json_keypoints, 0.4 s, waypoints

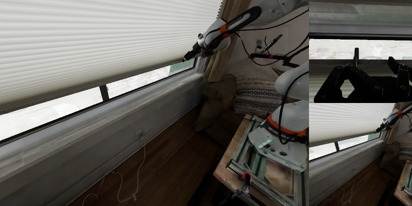R 683 -170 546, 58 4 -81, -4 100 1, 74. Camera 161 691 813, 56 -57 -60, -68 -73 6
{"arm": {"points": [612.6, -173.8, 643.4, 684.9, -216.2, 545.6, 680.7, -122.8, 546.6]}}

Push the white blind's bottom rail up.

{"arm": {"points": [604.6, -173.8, 650.7, 675.9, -219.6, 553.3, 674.1, -124.4, 553.7]}}
